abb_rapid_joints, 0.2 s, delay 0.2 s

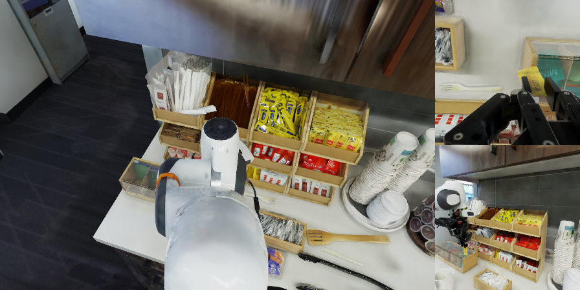R joints -4 4 21 -129 -3 140 13, 541 163 189, 12 4 -99, -11 99 2, 23. Camera 128 22 947, 60 22 -77, 35 -94 1
MoveAbsJ [-4.1,3.6,20.9,-128.8,-3.3,140.3,12.5], vmax, fine, tool0;
g_MoveTo 23.2;

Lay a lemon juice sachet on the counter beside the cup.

MoveAbsJ [-1.1,7.3,23.0,-121.7,-1.2,122.0,16.8], vmax, fine, tool0;
g_MoveTo 0.1;
